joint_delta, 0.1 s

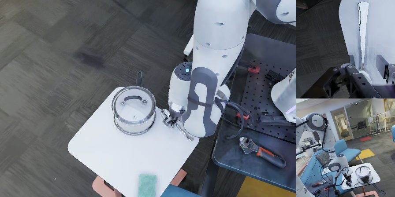R joints 22 45 7 -142 36 188 19, 359 145 30, 0 -1 -100, 48 88 -1, 41. Camera 313 594 974, 17 -47 -87, -94 -34 0

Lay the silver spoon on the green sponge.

R492522502512492509492500
